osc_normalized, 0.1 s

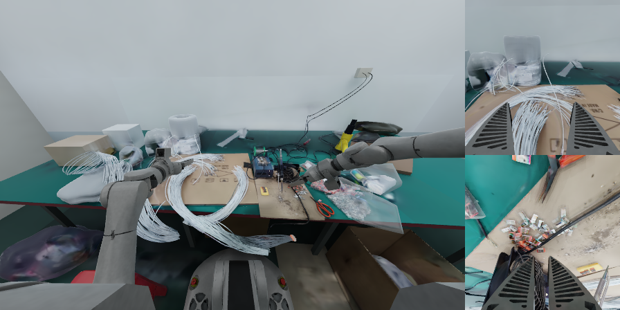R 453 -323 51, 42 44 -80, -72 70 0, 24. L 499 318 181, 94 1 -35, 1 -100 0, 118. Base. Camera -119 23 573, 86 1 -50, 0 -100 -1

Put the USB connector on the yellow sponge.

[0.007, 0.003, -0.009, 0.000, 0.000, 0.000, 0.59, 0.000, 0.000, 0.000, 0.000, 0.000, 0.000, -0.97, 0.000, 0.000, 0.000]
